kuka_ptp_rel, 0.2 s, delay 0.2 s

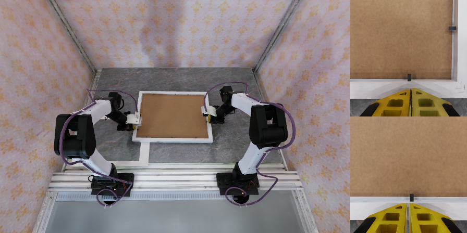R joints 6 105 65 -48 -25 -81, 316 -199 39, -1 42 -91, 100 -4 -3, 0. L joints 2 97 57 -51 25 90, 271 230 47, -3 -41 -91, -100 2 3, 0. Camera -112 3 852, 49 0 -87, 0 -100 0

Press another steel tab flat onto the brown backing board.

R: PTP_REL {A1 0.01, A2 0.08, A3 -0.05, A4 0.09, A5 -0.05, A6 0.14}
L: PTP_REL {A1 0.17, A2 0.12, A3 0.08, A4 -0.09, A5 0.01, A6 0.18}
